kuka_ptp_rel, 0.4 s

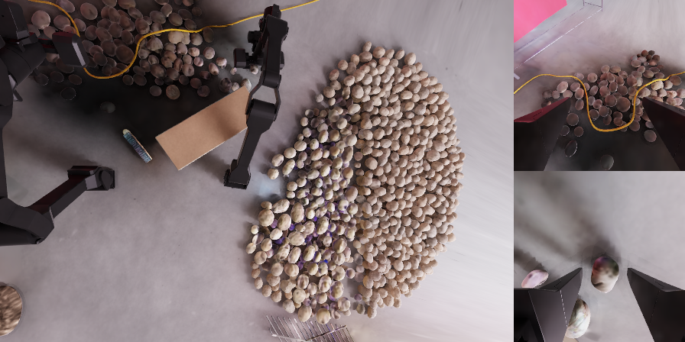R joints -10 136 114 -71 0 -15, 441 -309 20, -4 1 -100, 8 -100 -2, 54. L joints -1 71 75 -45 0 0, 353 225 279, 75 -1 -66, -1 -100 0, 86. Camera 70 -123 861, -4 -23 -97, 1 -97 23

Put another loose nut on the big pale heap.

R: PTP_REL {A1 0.10, A2 -0.49, A3 -0.77, A4 0.31, A5 0.22, A6 0.45}
R: GRIP(14.3)
